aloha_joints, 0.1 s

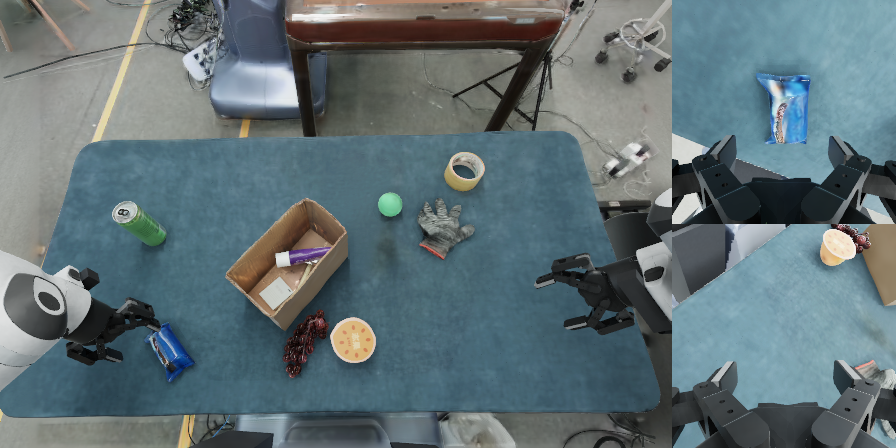R joints -12 11 -24 -128 27 105 127, 384 -416 165, -15 58 -80, 72 62 32, 85. L joints 67 -7 -37 -158 -19 132 -39, 276 386 101, -17 -31 -94, 67 -74 12, 82. Camera 225 -29 847, 40 4 -91, 6 -100 -2
[1.172, -0.126, -0.639, -2.751, -0.331, 2.303, -0.688, 0.97, -0.214, 0.186, -0.416, -2.230, 0.478, 1.824, 2.215, 1.00]

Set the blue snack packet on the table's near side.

[1.168, -0.084, -0.631, -2.739, -0.313, 2.319, -0.703, 0.97, -0.224, 0.176, -0.426, -2.181, 0.428, 1.817, 2.170, 1.00]
